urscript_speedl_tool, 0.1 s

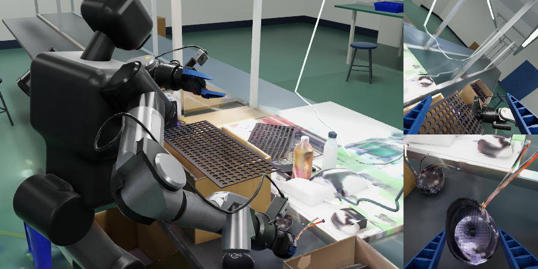R 220 767 1070, 51 61 60, 76 0 -65, 67. L 44 429 1440, 82 -1 -57, -41 -70 -59, 100. Camera 844, 0 38 92, 100 0 0

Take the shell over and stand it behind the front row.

speedl(in_tool([0.000, 0.000, 0.000, 0.00, 0.00, 0.00]), a=5) # right
rq_move(190) # right
speedl(in_tool([-0.068, 0.046, 0.018, -0.09, -0.28, 0.61]), a=5) # left
rq_move(0) # left
